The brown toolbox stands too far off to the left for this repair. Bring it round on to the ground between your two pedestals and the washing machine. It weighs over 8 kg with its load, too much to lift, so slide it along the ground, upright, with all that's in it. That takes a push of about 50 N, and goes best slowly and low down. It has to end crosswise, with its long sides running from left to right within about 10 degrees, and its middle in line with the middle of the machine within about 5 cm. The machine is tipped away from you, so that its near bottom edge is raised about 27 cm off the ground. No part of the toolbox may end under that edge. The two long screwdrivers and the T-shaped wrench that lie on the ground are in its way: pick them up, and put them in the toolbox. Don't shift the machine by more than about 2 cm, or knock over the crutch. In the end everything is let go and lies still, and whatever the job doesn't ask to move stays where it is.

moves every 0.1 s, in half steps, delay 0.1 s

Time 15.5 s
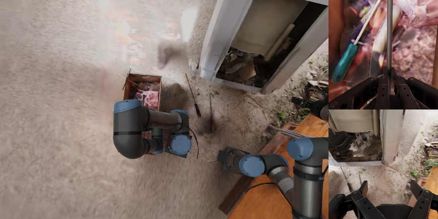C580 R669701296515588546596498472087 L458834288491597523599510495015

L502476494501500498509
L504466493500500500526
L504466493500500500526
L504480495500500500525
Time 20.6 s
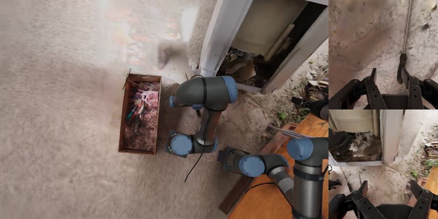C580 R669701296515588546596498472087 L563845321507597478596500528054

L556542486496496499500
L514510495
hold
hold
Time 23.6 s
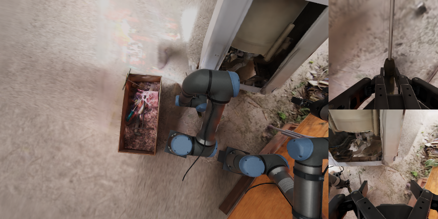C580 R669701296515588546596498472087 L574857317507597475596500527023

hold
L495498503
L482488512500502500490
L461472522502504499490
L437454534502506499490
L415440537503508497490
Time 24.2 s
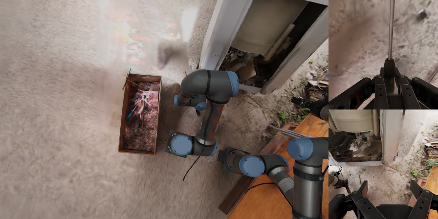C580 R669701296515588546596498472087 L571855319507597475597500526023

L396430538503512497490
L379420531503514497490
L367412524503514497490
L356406510503514497490
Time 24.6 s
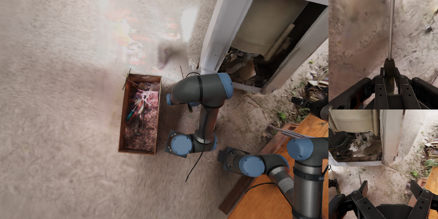C580 R669701296515588546596498472087 L551841326507597476598497518023

L353404493503514497490
L352404474501516496490
L358404457501516496490
L366408443499516496490
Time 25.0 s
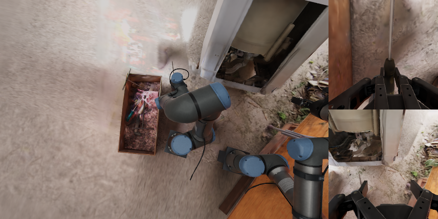C580 R669701296515588546596498472087 L524824324508597477599494509023

L378412431499516496490
L393420421500516494490
L411426417500514494490
L428434416500512494490
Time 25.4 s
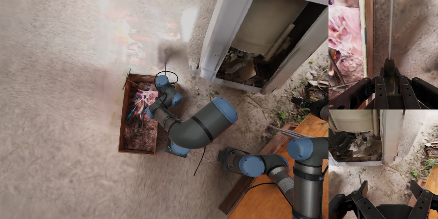C580 R669701296515588546596498472087 L503809311508597476600491499023

L443444422499512496490
L458456428499510496490
L468466442499508496490
L481476455499506496490
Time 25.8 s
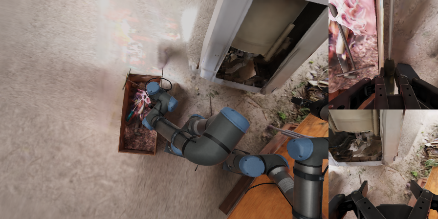C580 R669701296515588546596498472087 L493799298510596475599488492023

L489484472
L497494487
hold
hold
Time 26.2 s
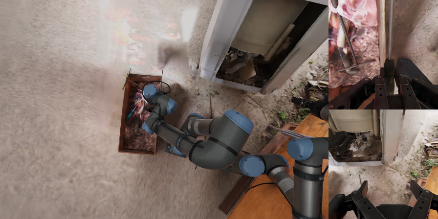C580 R669701296515588546596498472087 L491796293510596474599487490023

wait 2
L493506496
L477522487501500496490
L454546473502500492490
L434568453506498487490
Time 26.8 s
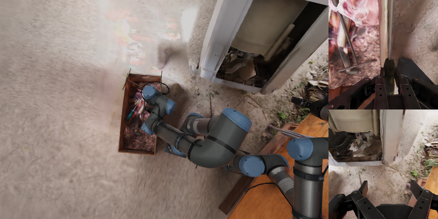C580 R669701296515588546596498472087 L488798292512596475598485490023

L425584434508498486490
L428594416511498484490
L438600402511498484490
L452598394515496483490
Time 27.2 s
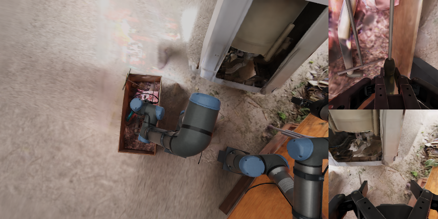C580 R669701296515588546596498472087 L477811282519596479597479490023

L468590396516496486490
L487580405516498488490
L499566421512498493490
L504550439512498495490
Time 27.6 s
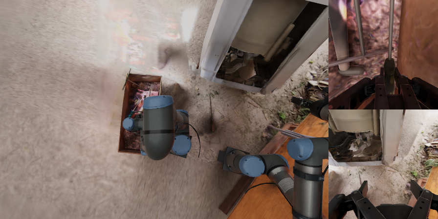C580 R669701296515588546596498472087 L470828263528595488595471490023

L504530462507498498490
L502512484
L501502496
hold
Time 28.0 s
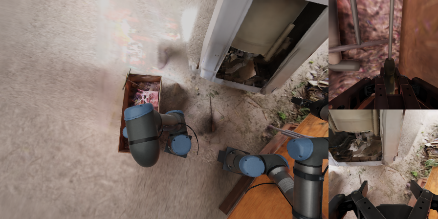C580 R669701296515588546596498472087 L471835255530595493594469489023

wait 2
L500510500
L500520500
L500522500
L500520500
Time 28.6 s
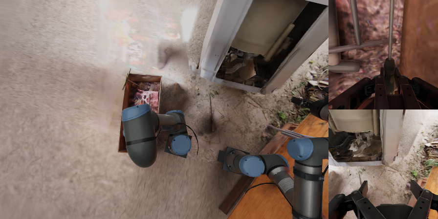C580 R669701296515588546596498472087 L471836255530595493594469489023

L498518499
L500520500
L498514499
L498506499502500501518
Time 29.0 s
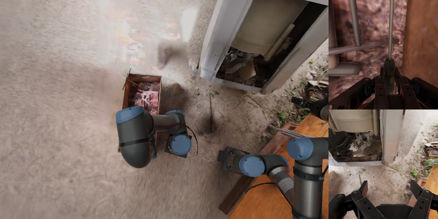C580 R669701296515588546596498472087 L471840255530595493594469489023

L498498499502500501518
L494486500500500500518
L491476502500500500511
L487468503500500500521
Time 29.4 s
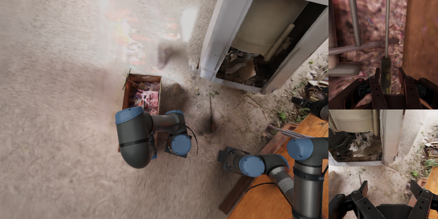C580 R669701296515588546596498472087 L470839255531595494594469489041

L489468503500500500522
L491480502500500500521
L496492501500500500507
hold
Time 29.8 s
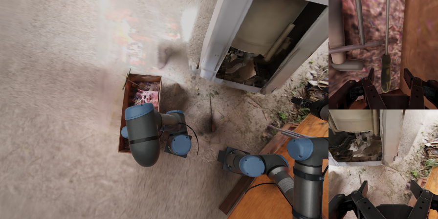C580 R669701296515588546596498472087 L469834255531595494594469489063

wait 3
L500494506498500501500
L501478519495500505500
L502456538490500508500
L509434556486500513500
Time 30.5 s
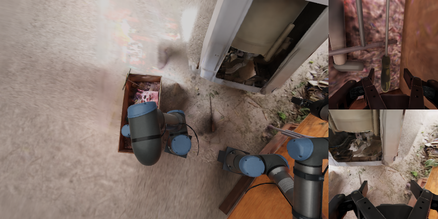C580 R669701296515588546596498472087 L469832257529595492595470489062

L518418571483500516500
L532408579484500520500
L547406579485498523500
L557408574487498523500
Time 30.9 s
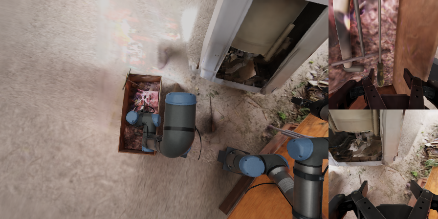C580 R669701296515588546596498472087 L473818270520596482597479492062

L564418563492498523500
L563428550494498521500
L553446535497498518500
L536466518499498510500
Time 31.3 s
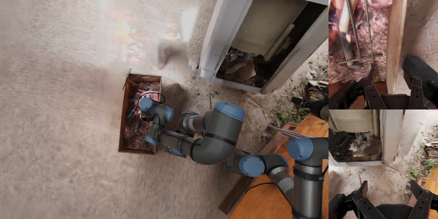C580 R669701296515588546596498472087 L484803281506597477600492494062

L517486507
L506496502
hold
hold
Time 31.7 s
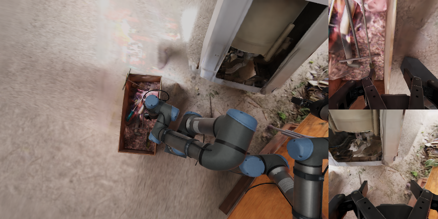C580 R669701296515588546596498472087 L487800282504597478600495495062

hold
L501502502
L506504514
L513508528501500502500
L521512545
L532518558503500503500
L545522570
